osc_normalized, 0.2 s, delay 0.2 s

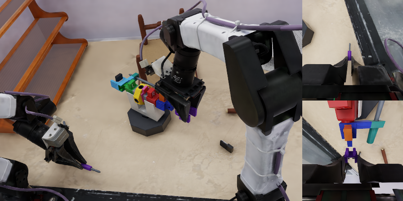R 225 -134 128, -8 23 -97, 84 -51 -19, 38. L 101 158 50, -24 -83 -50, -96 27 2, 12. Camera -250 -196 701, 65 21 -73, 14 -98 -16

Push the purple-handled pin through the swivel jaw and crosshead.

[0.000, 0.000, 0.000, -0.003, 0.000, -0.003, 0.45, 0.056, 0.025, 0.054, 0.031, -0.052, 0.066, 1.00]
